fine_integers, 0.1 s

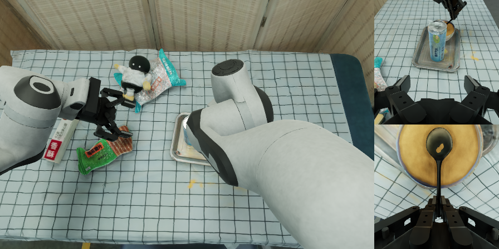R 471 -173 94, -28 -26 -92, 67 -74 0, 6. L 526 166 171, 3 -75 -67, -100 -4 0, 85. Camera 241 -26 860, 37 4 -93, 5 -100 -2
47136,-17335,9435,27461,10623,-5484,574,52645,16553,17138,17644,-16884,7844,8479

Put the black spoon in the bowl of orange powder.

47384,-17050,9390,27579,10587,-5455,32,52636,16561,17150,17644,-16890,7854,8500
